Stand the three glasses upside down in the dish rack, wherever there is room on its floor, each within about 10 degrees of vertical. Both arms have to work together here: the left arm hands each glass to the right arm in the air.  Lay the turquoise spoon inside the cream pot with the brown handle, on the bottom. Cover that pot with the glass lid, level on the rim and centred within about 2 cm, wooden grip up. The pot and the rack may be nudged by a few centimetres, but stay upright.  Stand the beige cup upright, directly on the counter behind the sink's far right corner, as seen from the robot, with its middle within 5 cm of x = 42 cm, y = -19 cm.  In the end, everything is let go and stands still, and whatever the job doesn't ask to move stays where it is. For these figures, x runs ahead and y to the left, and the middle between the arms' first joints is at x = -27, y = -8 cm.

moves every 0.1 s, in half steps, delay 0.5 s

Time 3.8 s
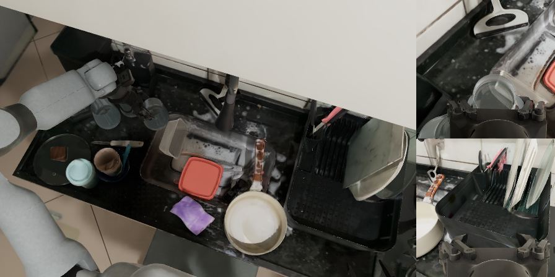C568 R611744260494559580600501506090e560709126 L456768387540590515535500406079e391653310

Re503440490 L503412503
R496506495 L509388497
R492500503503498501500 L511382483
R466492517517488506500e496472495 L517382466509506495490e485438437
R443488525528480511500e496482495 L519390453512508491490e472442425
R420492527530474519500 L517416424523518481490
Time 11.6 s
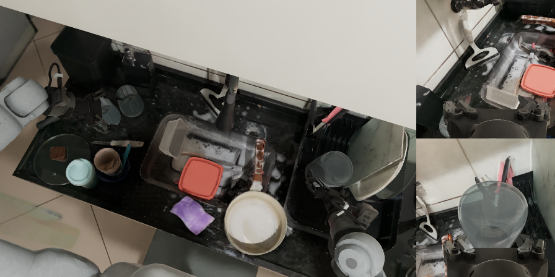C568 R590738320506565576590530467081e614695176 L439733368561575524517517403088e366643273

R507500502 L502574552495492508500e535546560
R504498500 L511564519e510538533
R504498500 L510544509
R504498500 L504518505
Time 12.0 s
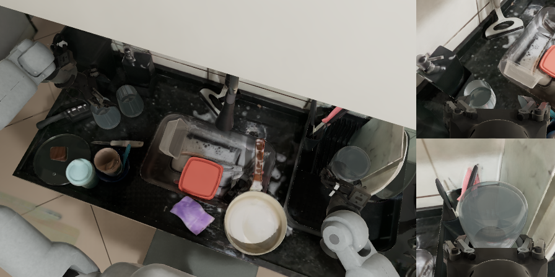C568 R606744324533567567589502454081e618690190 L427743389546587516530502405088e380644295

R504498500 L498508501
hold
hold
hold
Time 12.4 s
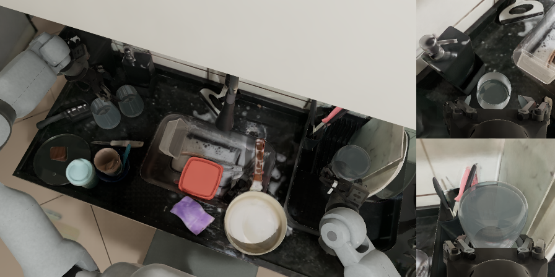C568 R607744324534567566589500454081e618689192 L427755398540590514535499406088e389651307

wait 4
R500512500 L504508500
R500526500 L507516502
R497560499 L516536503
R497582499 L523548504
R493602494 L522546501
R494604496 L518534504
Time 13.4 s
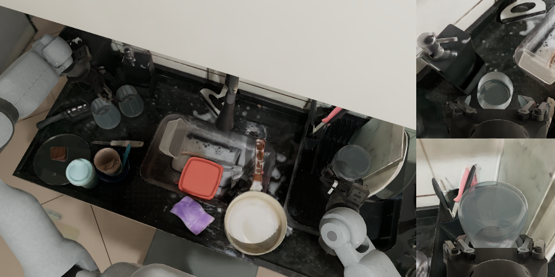C568 R608744325535566566589500454081e618689192 L427757399540591514535499406088e389653309

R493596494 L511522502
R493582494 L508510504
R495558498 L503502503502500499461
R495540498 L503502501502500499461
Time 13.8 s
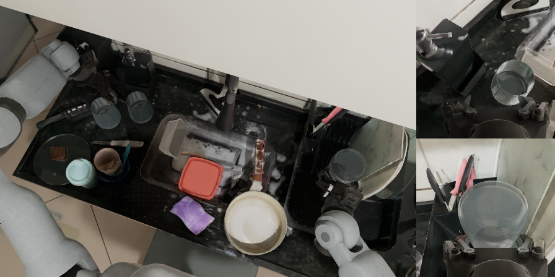C568 R609755325535565567588500453081e618690193 L430764399540591514535499406088e391655311

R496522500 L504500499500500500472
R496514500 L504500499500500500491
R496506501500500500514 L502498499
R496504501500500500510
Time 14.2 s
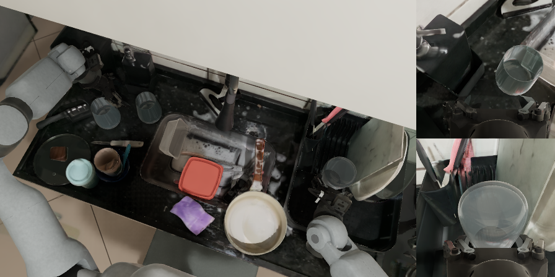C568 R608772325535566566588500453081e619691197 L432769400540591514535499406083e392657313

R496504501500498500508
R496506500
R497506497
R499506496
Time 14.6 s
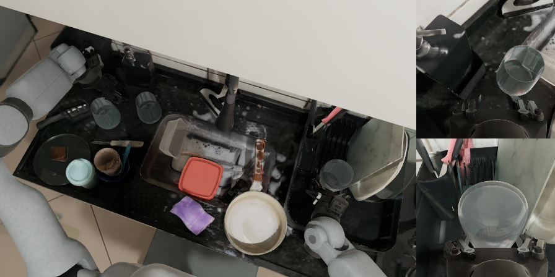C568 R608776324535566566588500453081e619691199 L432769400540591515535500406051e392658313

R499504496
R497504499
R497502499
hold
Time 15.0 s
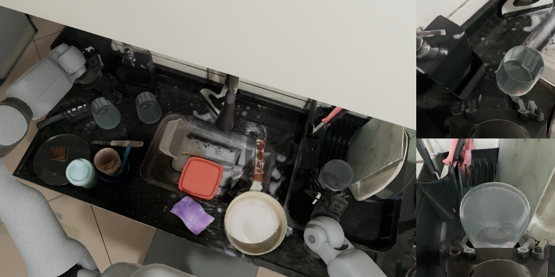C568 R608776325535566567589500454089e619691199 L432769400540591515535500406051e392657313

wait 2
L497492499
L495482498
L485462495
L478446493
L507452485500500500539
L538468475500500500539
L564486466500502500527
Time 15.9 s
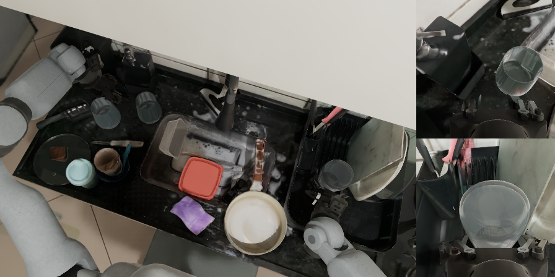C568 R608776325535566566589500454089e619691199 L432768400540591515535500406051e392657312

L572492465500502500509
L557498470e498494494
L538498482e494500496
L517500494
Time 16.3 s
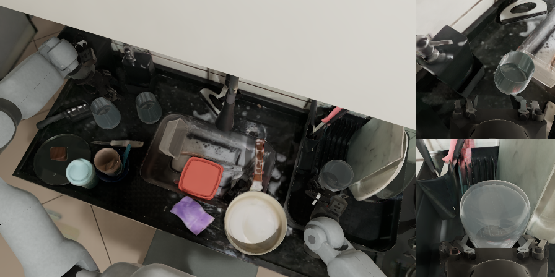C568 R608776325535566566589500454089e619691199 L431759397540591515536500407071e390652308

L506498498
L501498502
hold
hold
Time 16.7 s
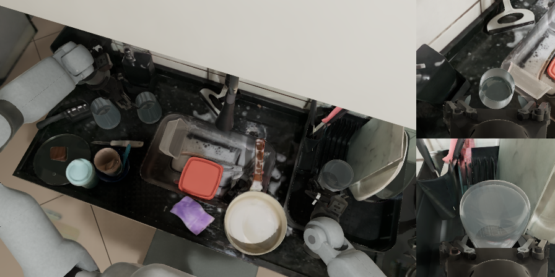C568 R608776325535566566589500454089e619691199 L443757392540591514535500406088e390648306

hold
L503510503
L508518504
L517536505
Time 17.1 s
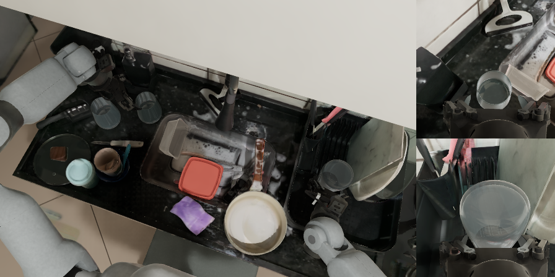C568 R608776325535566566589500454089e619691199 L444757391540591514535499406088e390649306

L522548509
L522546507
L515536507
L509520507
L506512504
L504504505502500499461
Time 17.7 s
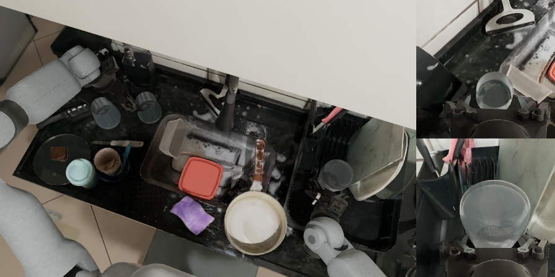C568 R608776325535566566589500454089e619691199 L447762392540591515535500406088e391651309

L503502503502500499461
L500502500500500500472
L499502498500500500473
L499502498500500500473
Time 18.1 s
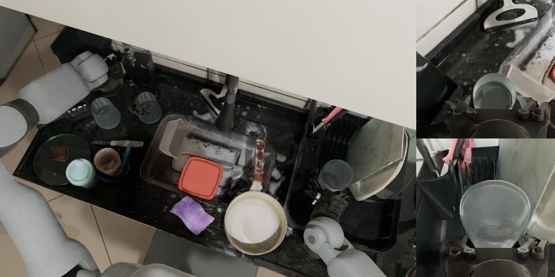C568 R608776325535566566589500454089e619691199 L449768392540591514535499406088e394654312

L499502498500500500473
R499494496
R497486491
R492468479 L499494498
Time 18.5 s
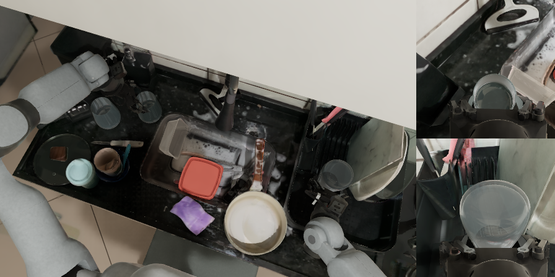C568 R608776325535566566589500454089e619691199 L450769393540591515535500406077e394654312

R488452473 L499488498
R484438469 L499460498
R486430469 L501432502
R488412473 L504406499
R489398476 L504398492
R485394482508500505500 L511388477
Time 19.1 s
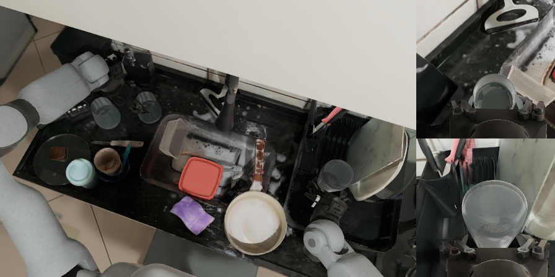C568 R606773321534567566589499454089e619691195 L450768393540591515535500406077e394653311

R480400486510496511500 L514386467505502496490
R471422490516490522500 L521402441515512488490
R460440496523486532500 L522424420521518482490
R458462490523486540500 L526446392527524475490
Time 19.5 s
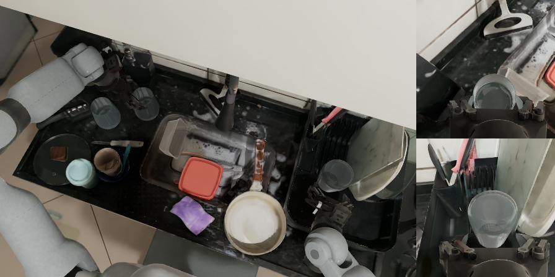C568 R602760314534568565589499454089e617692185 L449756391539591514535499406077e392648307

R454470491525484546500 L532452379536530470490
R455478489525484546500 L538458371535532468490
R459482487525484546500 L540458370534532466490
R457484488524482547500e462502448 L544456382537530467490e426588385
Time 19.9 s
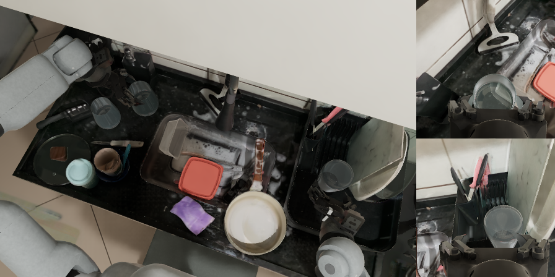C568 R594744312520566572591514462089e612696173 L452736382545588519531504405077e382641293

R458486490521482546500e475488467 L549458390537530467490e462538397
R455494489520482544500 L559460399537530467490
R452494490521482546500 L560468408536528470490
R447490490517478545500 L571470416535530468490
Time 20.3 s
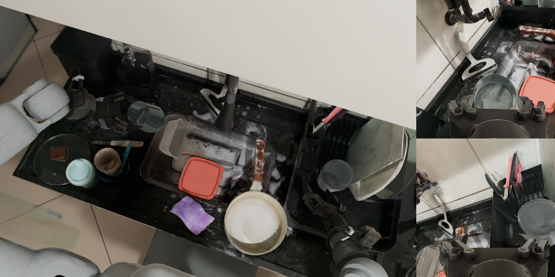C568 R580737311487553584585549482089e603703157 L456727359565571527514524404077e359652270

R443488491514474544500 L581472425535530468490
R437478491511470543500e543472554 L594472438535530468490
R435476490508466540500e552466571 L605472442535530468490
R429474488505460537500 L612472450536530465490
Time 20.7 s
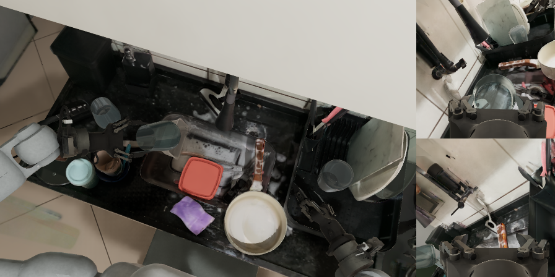C568 R568731309459527587564576507089e599703152 L467719338585545526502548412077e350662252

R427472486500458536500 L616474455536532465490
R429468488500458534500 L608472464533528469490
R429468488500458530500 L600470472531524469490
R446482492499470520500 L570478483523518476490
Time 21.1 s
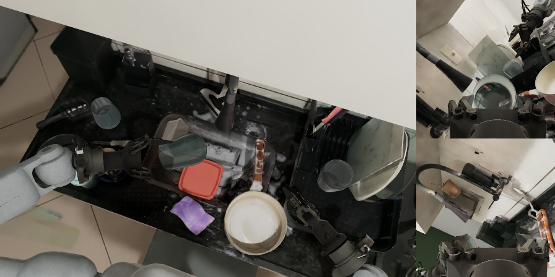C568 R555725307438499578533591527089e604700159 L485714323597519515497570429077e349673257

R463492497499480513500 L545484494513512484490e545586537
R482500498500490506500 L519492506506504493490e524544513
R494506500 L505492507
R500506500 L498496507
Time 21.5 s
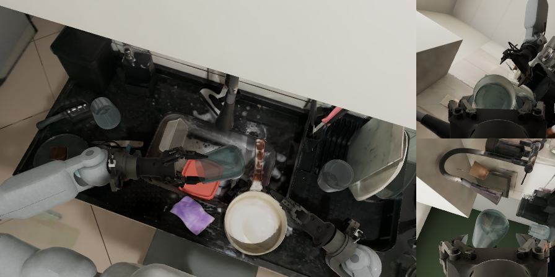C568 R541716303421477557498594534089e614695176 L508709313600495494501587450077e353703277

R501504502 L498496505
R501504502 L498496505
L500496504
L500496504
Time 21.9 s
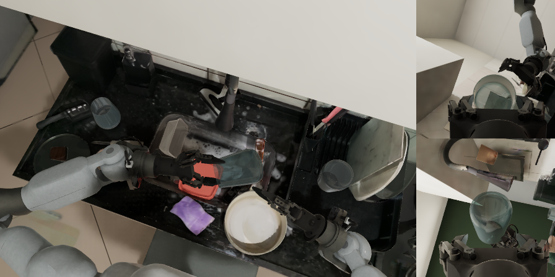C568 R535713302417470547486593534089e618692188 L517707310598487485505590458077e361719285

L499496503
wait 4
R491496503
R482492509
R462482518
R445474529
R434468529
R432466529501498502500
R444474523
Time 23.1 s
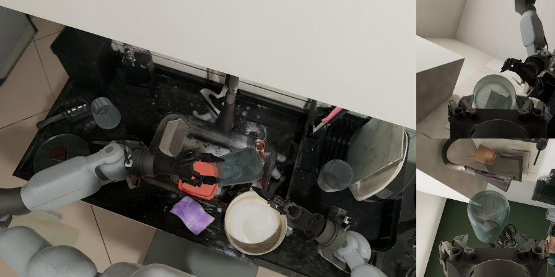C568 R534714303417471547486593533089e618691190 L516707311598487485506590458077e361719285

R456482514
R474488510
R482492504
R492494501500498500461
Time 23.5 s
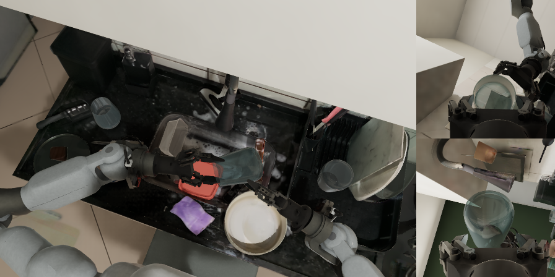C568 R525710309417471548486593533089e619690197 L516707311598487485506590458077e361719285

R496496500498498501461
R498496501500500500472
R498498501500500500472
R498498501500500500472
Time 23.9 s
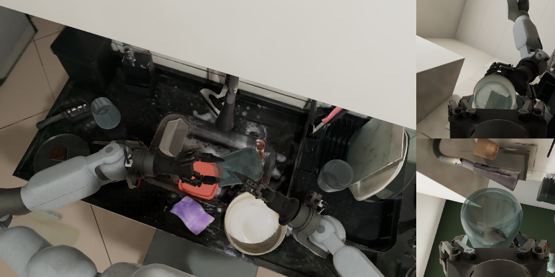C568 R517707312417471547486593533089e619688203 L516707311598487485506590458077e361719285

hold
L499502498500500500514
L499502498500500500513
R501498497 L489502500500500500511
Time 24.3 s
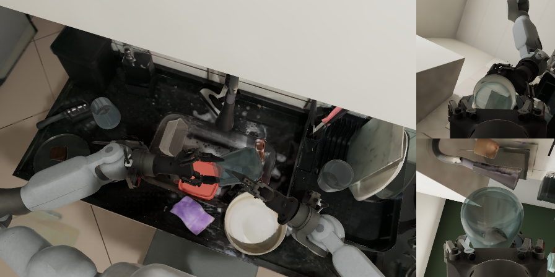C568 R517707312417471547486593533079e619688204 L516707311598487486506590458077e361719285

R504496499 L478508504
R520502491 L453512511497496503500
R534510481 L432516517494494507500
R555520482502506493490 L412522532481484518500
R565526485503508484490 L401526543469476526500
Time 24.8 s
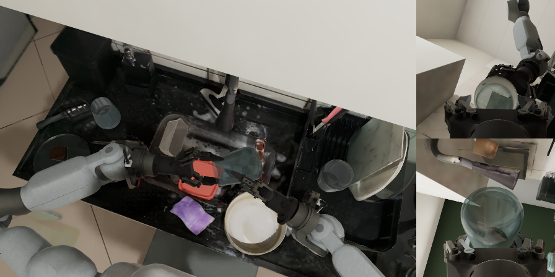C568 R516707313417471547486593533079e619688204 L516706311598486485506591458087e360718284

R573532496508516465490 L393526544465472532500
R576534504512522451490 L389530547462470535500
R579524507516522450490 L388532548463470537500e528324413
R577522506517522449490 L386530550462470535500e539354422
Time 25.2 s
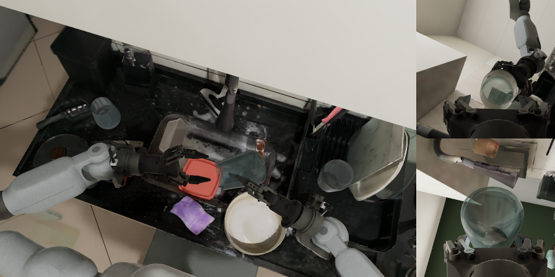C568 R520708310416472546487593533079e619689199 L505708314599489490505589454088e354704277

R577526508514522446490 L388530556464470535500
R577524506514522446490 L385532564466470534500
R579524507514520446490 L386534567467470531500e523458476
R581530506512518446490 L388536573467470531500e515476494
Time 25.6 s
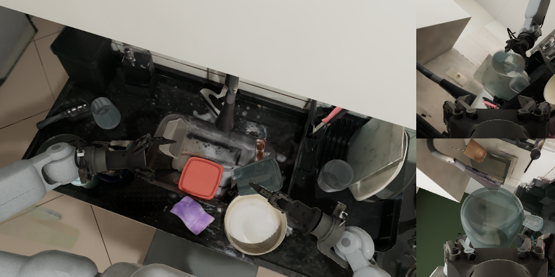C568 R533718308416493553516591537079e616693183 L483712324599511510499574433088e350668259

R586530507512518445490 L394534577470472528500
R589534505510516445490 L394536582470474528500
R592534507509516443490e484494474 L395542586469474526500
R596538505507516444490e487486477 L396542589474474527500
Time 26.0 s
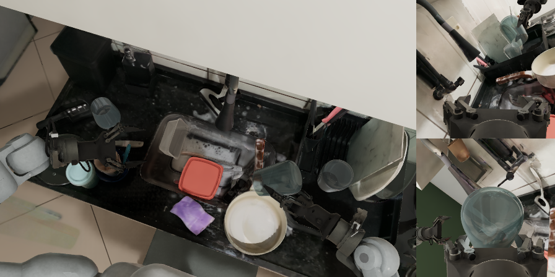C568 R548726310427521565556573539079e611699169 L460718334589538523500552415088e357645248

R585542501504512447490 L399546590473476525500
R582540502504512452490 L401546590473476525500e515514586
R555524503503510469490 L398548593473476525500e519520593
R528512500502506482490 L400544592473476525500
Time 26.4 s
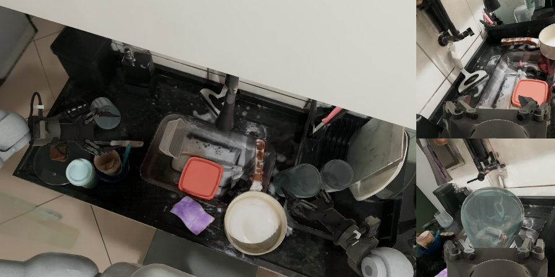C568 R566734311449542575584540535079e606703162 L439726349574561527508531405088e361641252

R513506500501502491490e499482496 L409550589475476524500
R504502499e501480497 L420554583478478521500
R502504499 L459566558486486514500e532536580
L493576539495494508500
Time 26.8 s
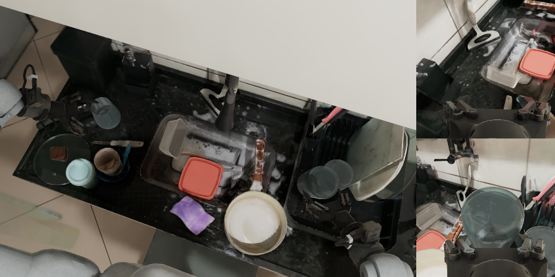C568 R583742312473554580596506528079e605701159 L420735366557579523520514403088e365641268

L512562515
R503498501 L511542507
L506518504
Re500490500 L498508501
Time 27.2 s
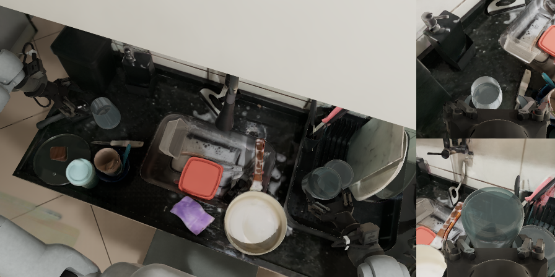C568 R585743312478555581596500526079e604699158 L405746382542589516533501406088e373645288

Re500490500 L496502501
L496502500
L496502500
L496502500
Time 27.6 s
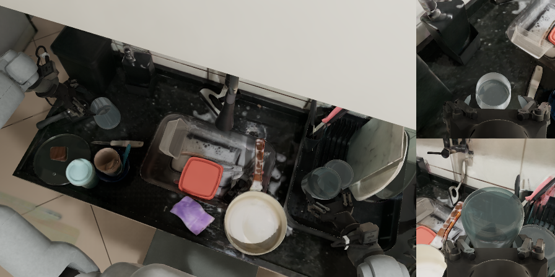C568 R585743312478555581596500527079e605698158 L406756385540590515534500406088e375650295

L496502500
hold
hold
hold
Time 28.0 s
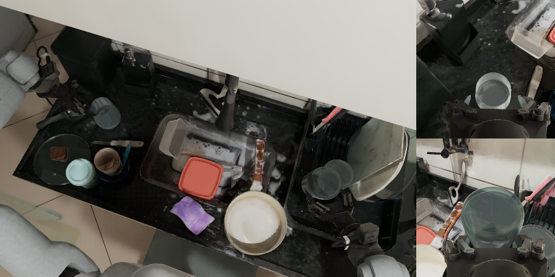C568 R585743312478555581596500526079e605697158 L406757385540590515534500406088e375650295

hold
R500510500496500500490 L503510501
R502522499491500499490 L508518504
R500548500481500494490 L517534506
R499568498471500491490 L522546509
R492580501476498494490 L521544505
R492588503486498497490 L517534506
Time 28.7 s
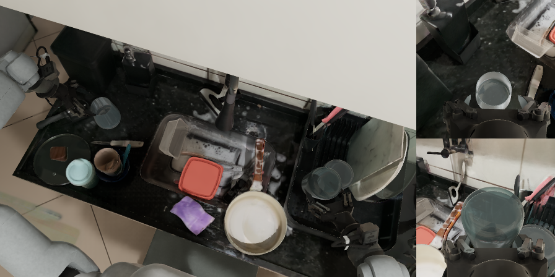C568 R585743312478555580596500526079e605697159 L406757385540591515534500406088e376650295

R497594497491498499490 L513518506
R498588494494498500490 L508510504
R500564494 L506502504500500500461
R498546494 L505500502500500500461
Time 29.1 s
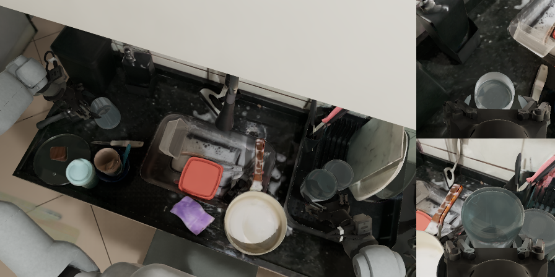C568 R586754312481567572597500525079e609696165 L409765387539591515535500406088e377653299

R499526496 L503498503500500500472
R499518496 L503498501500500500473
R499510498499500498514 L503498501500500500473
R499506498499500498511 L503498501500500500473
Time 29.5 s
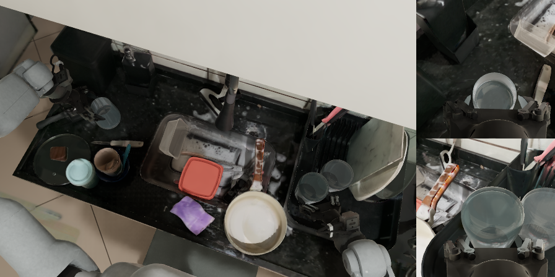C568 R586769312481570569596500526079e612694171 L410769387539591515535500406083e378655301

R499506496500500500509
R499506496
R500508494
R500508494
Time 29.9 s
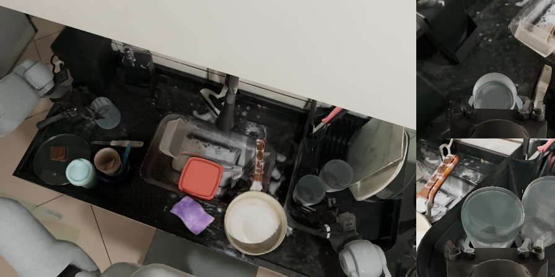C568 R586774312481571568596500526079e612694173 L410769387539591515535500406077e378655301

R500506494
R500504496
hold
hold
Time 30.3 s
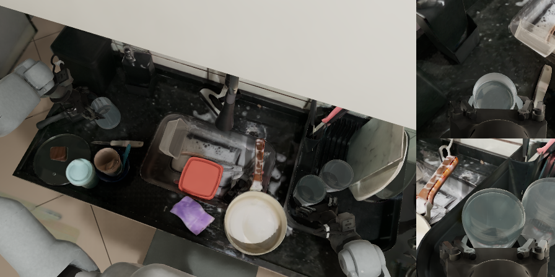C568 R585773312481570569597500526089e613694173 L410769387539591514535500406077e378655301

hold
hold
L499486498
L499474498
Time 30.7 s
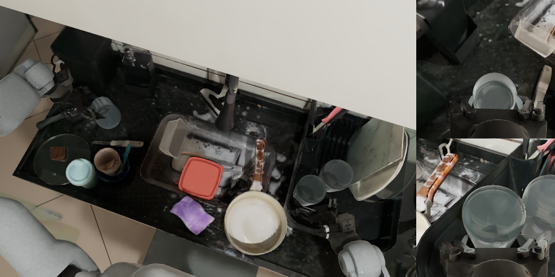C568 R586774312481570568597500526089e612694172 L411769387539591515535500406077e378654301

R502490493 L499444498
R504480488 L498422494
R509456479 L502398489
R512440470 L504390477
R516424468506500500500 L520396461505504496490e466468430
R517414470511502500500 L531404450510506492490e453478419
R516400475521502505500 L561430429517514483490
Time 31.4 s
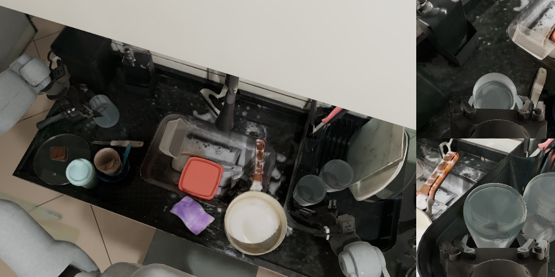C568 R585774310481571568596501526089e612694171 L411761387539591514535499406077e377651298

R513388476529502509500e442490423 L580450415526522478490
R505400479523502517500e452484439 L596468401528526473490
R486422480516500526500 L601470399530528472490
R467442491513496540500 L602468396531528474490e443556404
